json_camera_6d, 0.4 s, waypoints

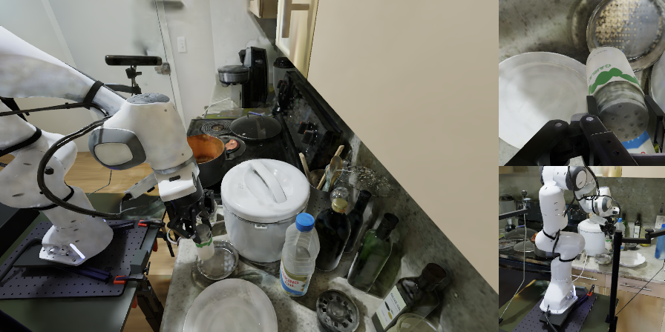R -120 169 584, 18 85 49, 48 -51 71, 39. Camera 639, 0 -80 -59
{"arm": {"position": [-0.120, 0.169, 0.584], "rotation": [-0.858, -0.108, 0.502, 0.481, -0.514, 0.711], "gripper": 0.039}}

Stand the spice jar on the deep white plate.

{"arm": {"position": [-0.064, 0.290, 0.532], "rotation": [-0.852, -0.125, 0.508, 0.493, -0.518, 0.699], "gripper": 0.000}}
